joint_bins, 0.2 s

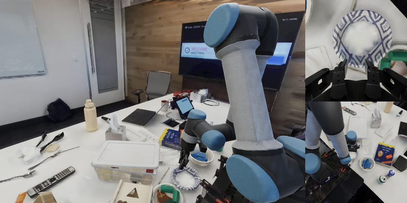R joints -211 -61 149 -181 -82 117, 374 -26 102, 13 9 -99, -54 84 1, 35. Camera 91 546 662, 62 -71 -34, -75 -66 3

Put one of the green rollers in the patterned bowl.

151 134 124 125 125 152 105
